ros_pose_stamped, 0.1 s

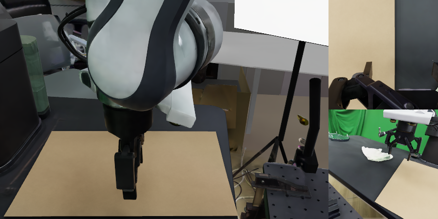R 412 -143 98, -2 -1 -100, -15 99 -1, 84. Camera 281 261 476, 16 -86 -49, -98 -19 0
pose: {position: {x: 0.4119, y: -0.1432, z: 0.0980}, orientation: {x: 0.073, y: -0.997, z: 0.006, w: 0.009}}
gripper: {position: 0.0844}

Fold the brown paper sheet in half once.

pose: {position: {x: 0.4345, y: -0.1452, z: 0.0608}, orientation: {x: 0.099, y: -0.995, z: 0.001, w: 0.001}}
